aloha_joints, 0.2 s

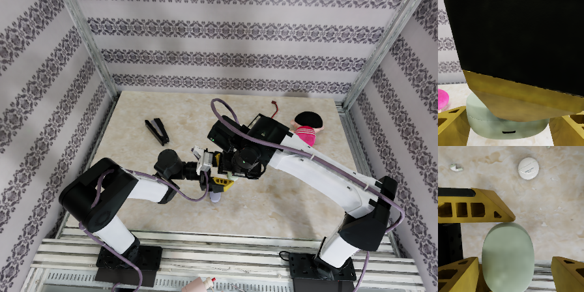R joints 58 98 104 -82 10 60, 209 -21 243, 28 11 -95, -4 -99 -12, 56. L joints -30 94 27 78 59 -9, 214 -6 219, -4 -100 9, -100 4 -1, 58. Camera -122 17 837, 57 2 -82, 5 -100 1
[-0.525, 1.644, 0.479, 1.361, 1.025, -0.152, 0.62, 1.013, 1.706, 1.809, -1.425, 0.174, 1.044, 0.60]

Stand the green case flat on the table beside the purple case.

[-0.525, 1.644, 0.479, 1.361, 1.025, -0.152, 0.55, 1.015, 1.676, 1.751, -1.353, 0.170, 1.047, 0.61]
